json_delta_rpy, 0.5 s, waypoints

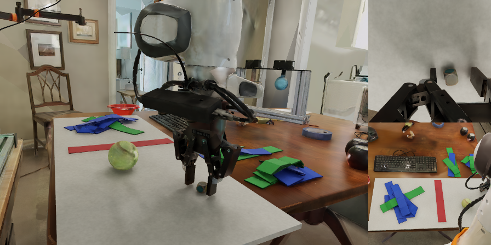R 434 -289 35, -1 0 -100, -34 94 1, 50. Camera 199 -654 249, 46 86 -22, 89 -46 5

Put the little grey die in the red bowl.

{"arm": {"position": {"x": 2.8, "y": -1.8, "z": 0.5}, "rotation": {"roll": 0.0, "pitch": -0.6, "yaw": 0.3}}}
